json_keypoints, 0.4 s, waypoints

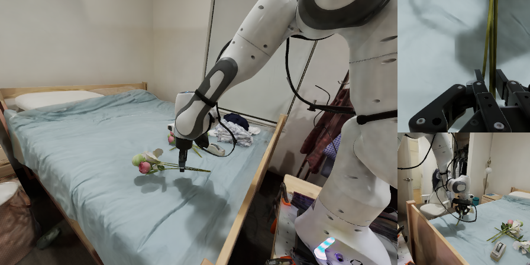R 534 43 97, -1 1 -100, -58 82 2, 21. Camera 192 477 537, 48 -77 -42, -82 -57 10
{"arm": {"points": [535.3, 41.6, 217.2, 545.8, 26.3, 96.9, 522.1, 59.8, 97.5]}}

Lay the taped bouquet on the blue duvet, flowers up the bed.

{"arm": {"points": [620.0, 183.3, 210.0, 618.9, 176.4, 89.7, 617.1, 196.7, 90.3]}}
